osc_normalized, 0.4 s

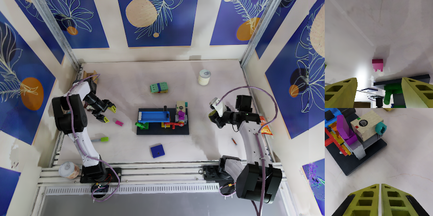R 252 -254 144, 49 52 -70, 73 -68 0, 0. L 313 286 54, -20 -44 -88, 89 -45 2, 55. Camera -169 -15 949, 51 1 -86, -2 -100 -2

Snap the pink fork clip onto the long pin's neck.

[0.000, 0.000, 0.000, 0.000, 0.000, 0.000, 1.00, -0.003, -0.003, -0.001, -0.002, -0.011, -0.003, -0.20]
